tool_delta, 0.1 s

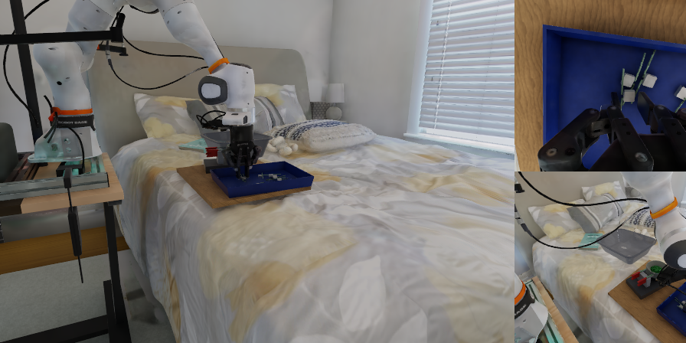R -48 289 1069, 1 100 3, 88 -2 48, 29. Camera 344, 0 25 97, 100 0 0

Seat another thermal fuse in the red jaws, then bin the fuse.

R498501505500500499499
